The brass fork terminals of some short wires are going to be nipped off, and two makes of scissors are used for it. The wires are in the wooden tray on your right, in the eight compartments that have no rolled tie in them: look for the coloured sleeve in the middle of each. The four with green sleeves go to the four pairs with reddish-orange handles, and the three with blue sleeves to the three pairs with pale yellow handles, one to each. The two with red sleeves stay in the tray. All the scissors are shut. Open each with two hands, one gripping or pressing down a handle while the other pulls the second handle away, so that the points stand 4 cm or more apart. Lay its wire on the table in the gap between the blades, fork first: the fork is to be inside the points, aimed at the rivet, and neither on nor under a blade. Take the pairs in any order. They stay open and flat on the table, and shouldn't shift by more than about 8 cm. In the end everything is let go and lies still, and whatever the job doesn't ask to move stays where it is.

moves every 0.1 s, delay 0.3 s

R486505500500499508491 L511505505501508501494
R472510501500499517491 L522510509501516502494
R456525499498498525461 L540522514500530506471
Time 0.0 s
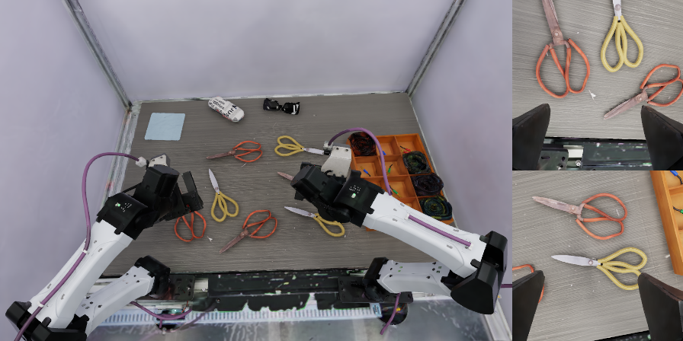C559 R540687349512564576598504481089 L445694342508579561595475520090

R445537497496499532468 L556529517500541509475
R435544494493500538460 L569533521500549511460
R429545495491502542464 L576533524502552511472
R427545496488504542460 L576535524502551510469
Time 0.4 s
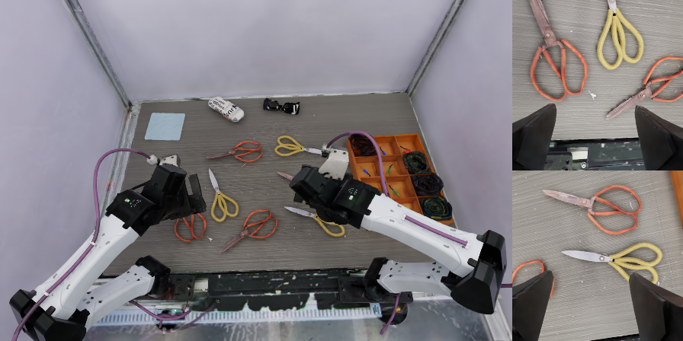C559 R535692349505567574598512482062 L450698343513581557598480507070

R427544496487506541477 L577534525503550508485
R434544495486507535488 L575528526504545505491
R442545494486507530500 L572527526504540503500
R457532496489506523500 L555516520504529500500
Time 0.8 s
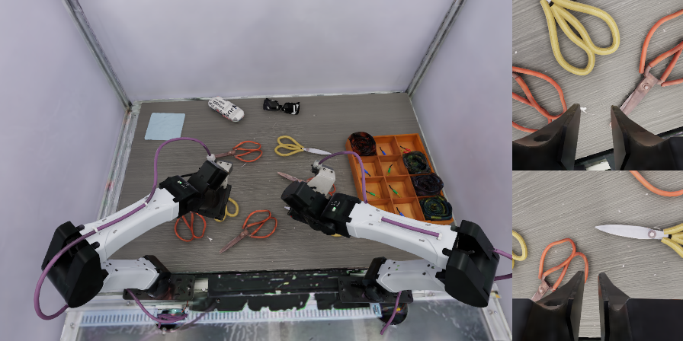C559 R521710346487574566590536477007 L468716346520590538593495463028

R468519498493505518500 L540507516504521498500
R477503501498504514500 L525496511505513496500
R482495502500502511500 L519490510505508495500
R488496501500501508500 L516490507504506495500
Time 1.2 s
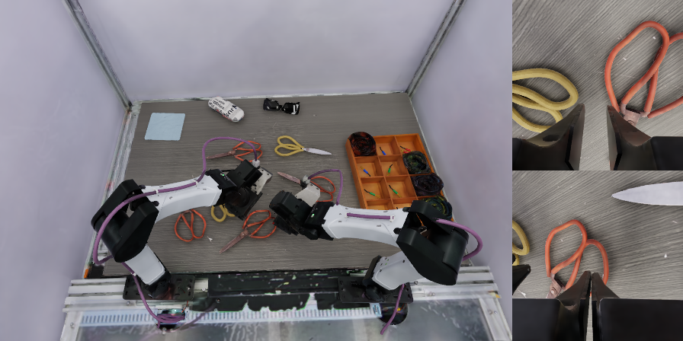C559 R509727343477580555581547465000 L484728350523594526575500434024

R492498500500501506500 L515490506503504496500
R493499500500501505500 L515491506503504496500
R495500500500501504500 L514491505503504496500
R496500500500501503500 L512492505502503496500
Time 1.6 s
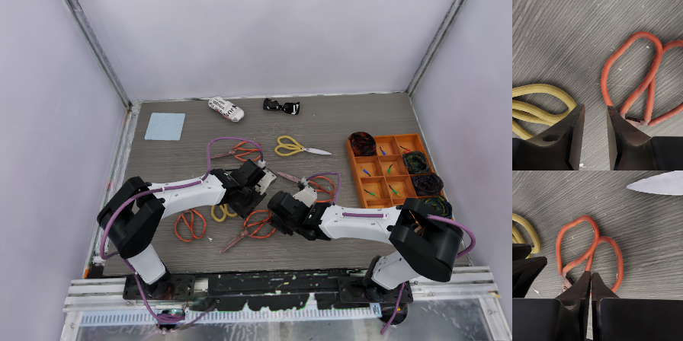C559 R505727343472579554576553463000 L486729352525593527571501430024

R497500500 L507496503501502497500
R498500500 L504498501
hold
hold
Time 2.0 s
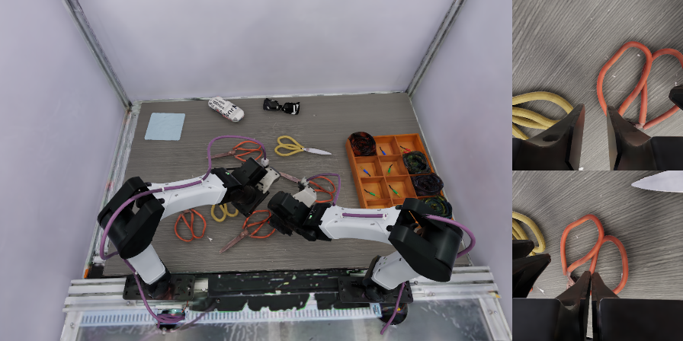C559 R504726343470578555574555462000 L489727353529592528569501428024

hold
hold
R499508500501500500500 L501509501
R497515501502499502500 L502518502501500499500
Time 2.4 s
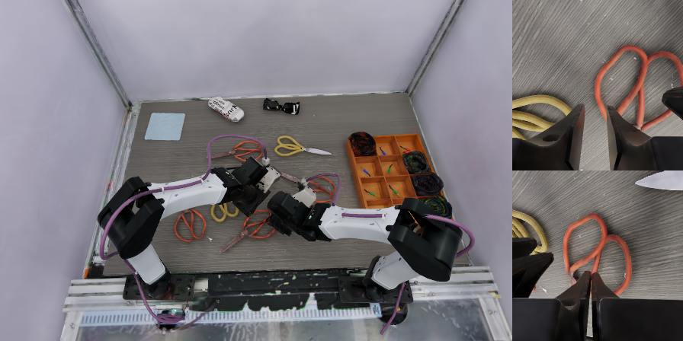C559 R503726343469578555574556462000 L490727353530591528568500427024

R498522501501500501500 L501526500500500500500
R499523502 L497531496
R497513503502500501500 L493528493498500502500
R496506504 L493521493
R496501504 L495513495
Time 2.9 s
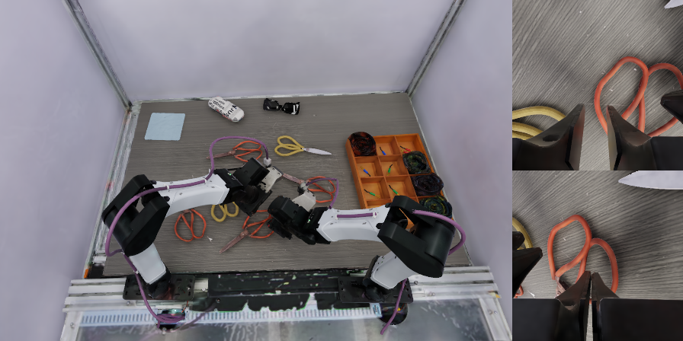C559 R504733342470579554575554462000 L491730354531590529568500427024

R499501503 L495509495
L493509494
L492510493498500503500
R502501501 L491510492498500503500
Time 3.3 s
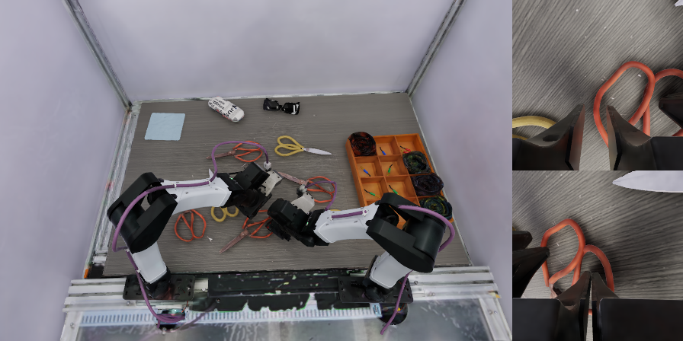C559 R503735343469578555573556462000 L492734354531590529568500427024

R502501501 L492509493498500503500
R502501501 L494505495
R502501501 L498502498
R502501501 L498501499
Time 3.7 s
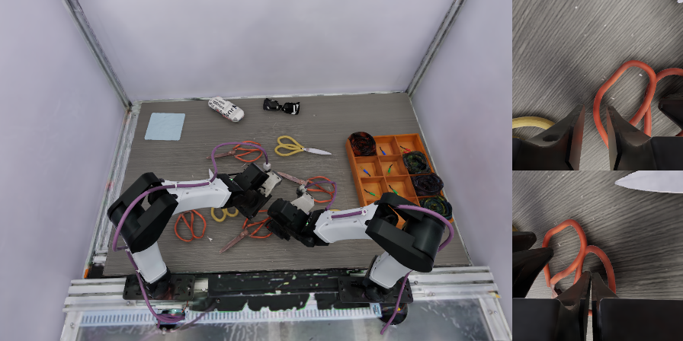C559 R503735343468577555573557462000 L491735353531591528568500427024

R502501500 L498501499
L498501499
L498501499
L498501499
L498501499
L498501499
L498501499
L498501499
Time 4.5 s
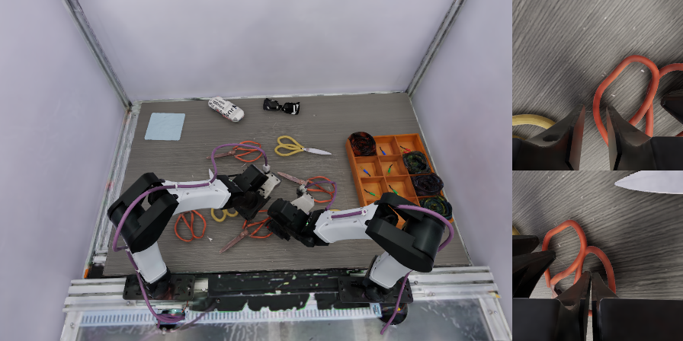C559 R503735343468577555573557462000 L490736353530591528568500427024

R503503499499500498500 L497501498499500502477
R504504497 L496500498499499502477
R506504494 L495500498499499502485
R508504492 L495500498499499503494
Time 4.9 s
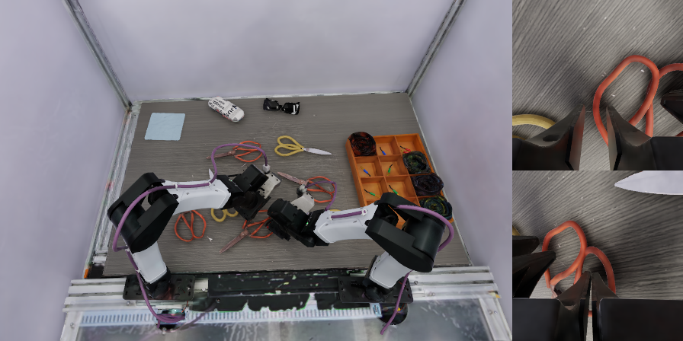C559 R503735343469577556573557462000 L490736353530591528568499427019

R510504489498502498500 L498492501500499501494
R513505487498503497500 L501484503501499500494
R514505477497503497500 L501484503
R514505469496503497500 L501483503501500500494
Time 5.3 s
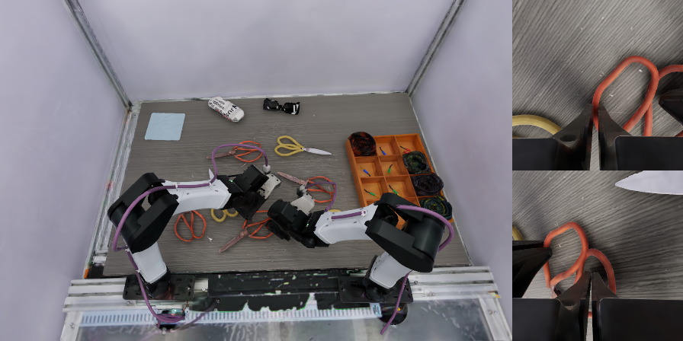C559 R503735343469576557573558463000 L490736353530591527568499427007

R509504462496502498500 L501486503
R505503460495501498500 L501488502
R503502468496501498500 L501490503501500500494
R503502475496502497500 L500492502
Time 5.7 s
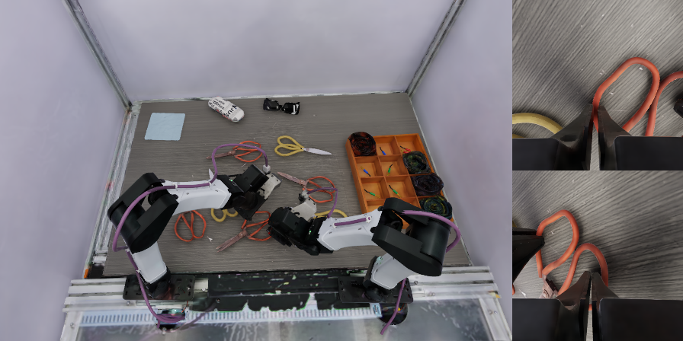C559 R504735338469575558573558464000 L490736352530592527568500427007

R505499487497503498500 L500494502
R505497493497503498500 L500496502
R506497497497502498500 L500495502
R505497497497501498500 L500495502
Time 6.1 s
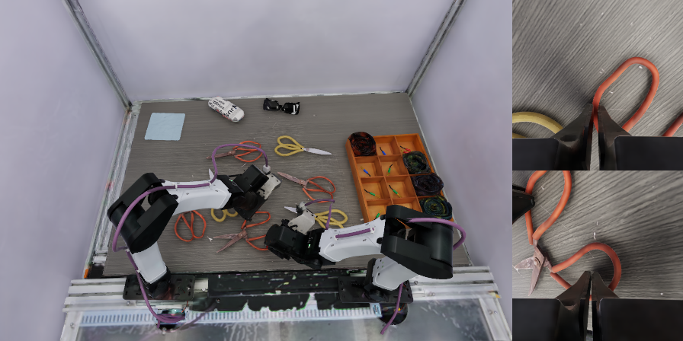C559 R502735328467575557573559465000 L490736352529592527568500426007

R505498497497501498500 L500496502
R504498497497501498500 L500495502
R504498497497501498500 L500495502
R504498497497501498500 L500496502
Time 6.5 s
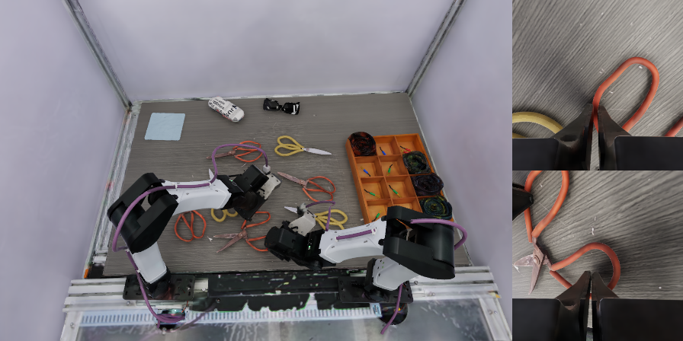C559 R502734328467575557573558464000 L490736352529592527568500426007

R504498497497500498500 L500496502
R502499498 L500496502
L500496502
R499500498 L500496502
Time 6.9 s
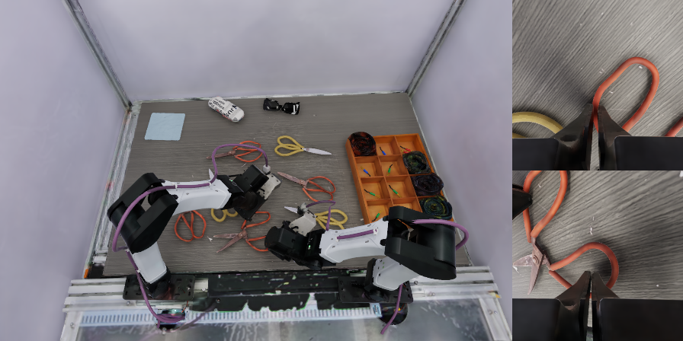C559 R503734328469576557574557464000 L490736352529592527568500426007

R498500498 L500496501
L500496501
L500496501
L501496502
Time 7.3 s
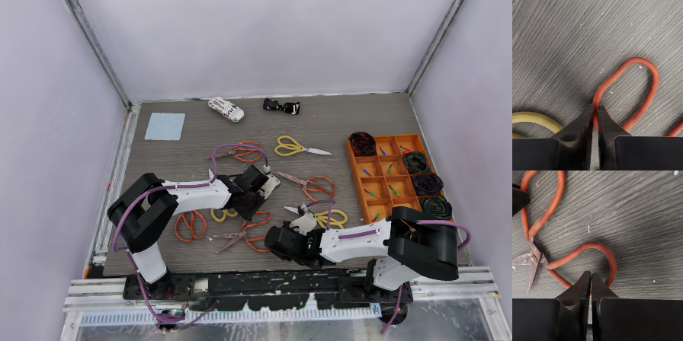C559 R503734327469577555574556463000 L490736352529592527568500426007

L501496502
L502497503
L503497503
L503497504
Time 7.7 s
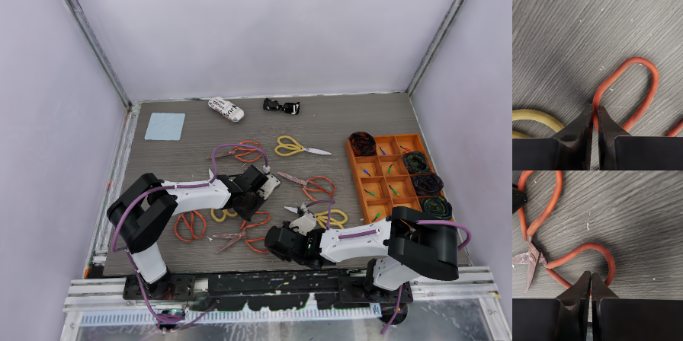C559 R503734327469578554574555463000 L489736352529592526568500426007

L503497503
R496495505501501502500 L504493504501499498517
R492490509501502503500 L506489505502499497517
R493487509502502503500 L505487504502499497516
R494483508502501503500 L502490501
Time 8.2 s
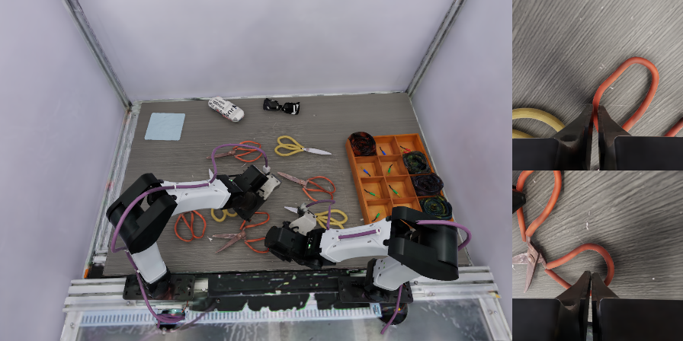C559 R503734326469578554575555463000 L489735351529592526567500426007

R495478506503500504500 L500488498500499499500
R496473505504500504500 L500484496499499498500
R488469507503497503514 L497478493494495494500
R482470507502495501506 L493476490489491491500
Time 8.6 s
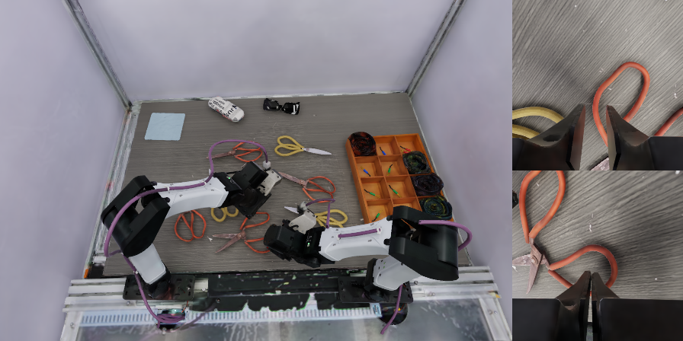C559 R503733327470579554575554462000 L491730353532590529567500426023

R466480513501490494510 L466489479478481490490
R454492517500485487500 L440504471468472489490
R442501522500477478514 L419515466463464488486
R438504524500470473510 L410522459461460488493
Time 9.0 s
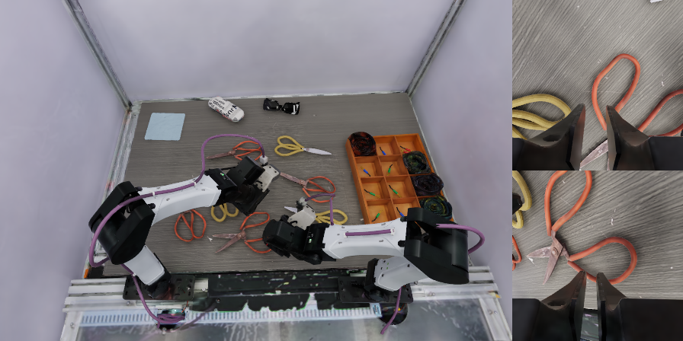C559 R500725328468577555575556464007 L490722352536588529569495428022

R435499525500461470510 L416520460467459487489
R435497526500455468500 L422516463473459486495
R434501527501454471500 L431516467480460487500
R436507527501455474500 L438517470484462488500
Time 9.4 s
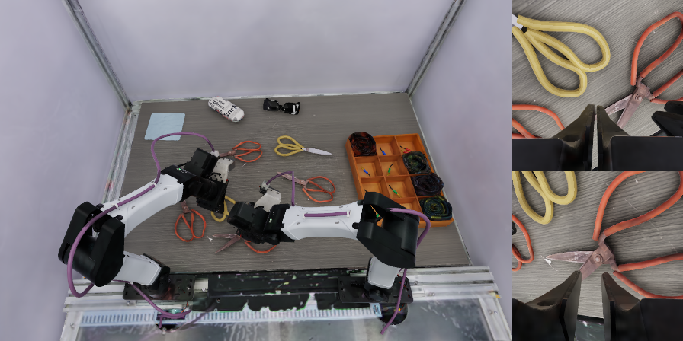C559 R481724335473583548589541480019 L464721349537590522588473462003

R459513518501465480500 L462518473487474491500
R478514511500475485500 L481517476489485492500
R502511502499485488500 L500515480491495493500
R504503502500491494500 L507513483492499493500
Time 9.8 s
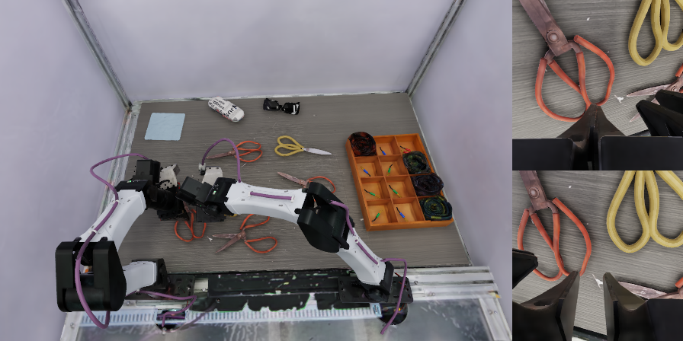C559 R453722346473588540596521518022 L438723345534590529592462510000

R502500503500495498500 L508511485493500493500
R500500504 L508510486494500494500
R499500504 L508510486494500494500
R497500505 L508510486493500494500
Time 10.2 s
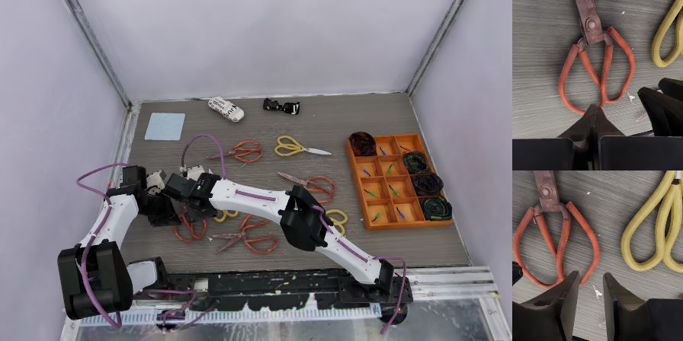C559 R451725346478591535594510533022 L434725343533590529590461518000

R497499505 L507509489494500495500
R496499504 L505506493496500496500
R496499502 L503504496497500498500
R495499501 L501501499
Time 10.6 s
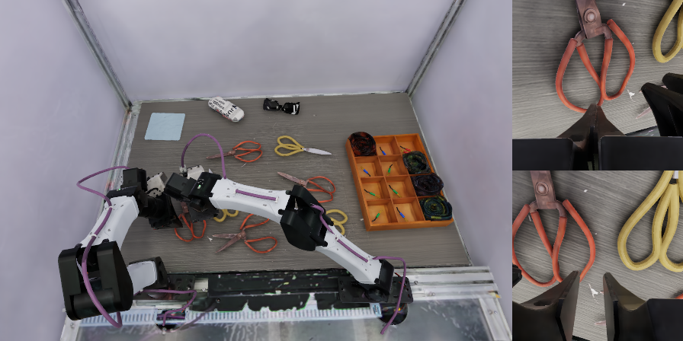C559 R452725347478592534593509535022 L435726340536589527589459519000

R496499501
R497500500
R498500500
L499499502
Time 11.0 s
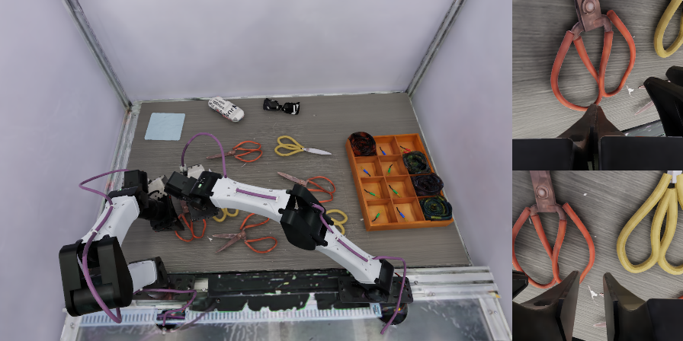C559 R452725347478591534593510535022 L436727339538589524588457520000

L499499502
L499499502
L499499502
L499499502
